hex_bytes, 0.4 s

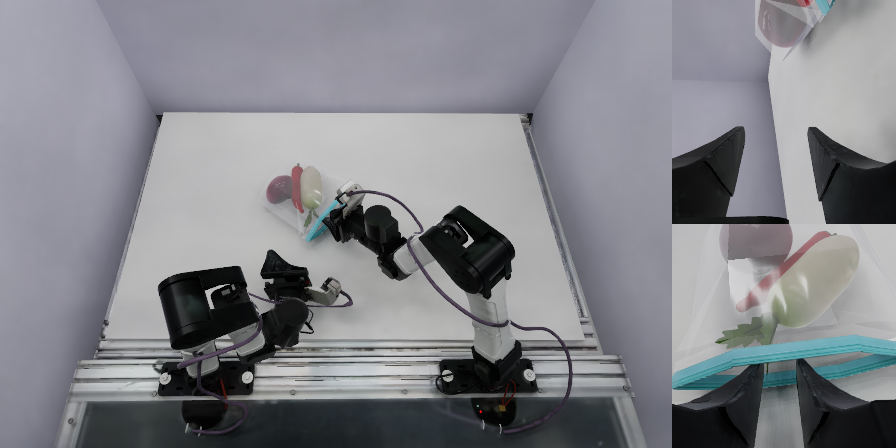R -15 912 553, -71 20 68, 69 2 72, 28. L -134 883 412, 1 13 99, 19 97 -13, 54. Camera 967, 0 86 50, 100 0 0

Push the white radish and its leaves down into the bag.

8097FF7F68007FC80BC13800800800800800800648
